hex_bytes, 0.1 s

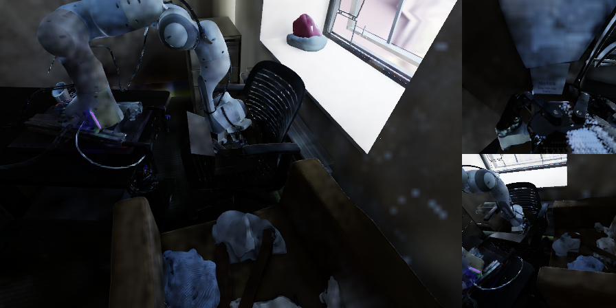R 100 851 900, 44 85 -28, -3 33 94, 88. Camera 868, 0 68 73, 100 0 0

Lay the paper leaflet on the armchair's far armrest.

80A815821800800800000
